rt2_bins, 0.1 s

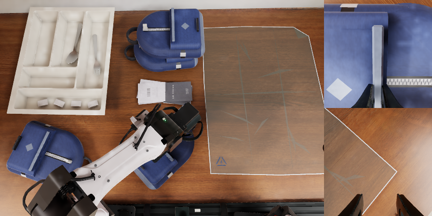R 184 -434 213, 35 -36 -87, -72 -70 0, 35. L 215 88 103, 11 12 -99, 72 -70 -1, 9. Camera 59 55 896, 32 3 -95, 5 -100 -2

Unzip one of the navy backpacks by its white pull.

0 128 128 128 128 128 128 162 128 128 126 128 128 128 255
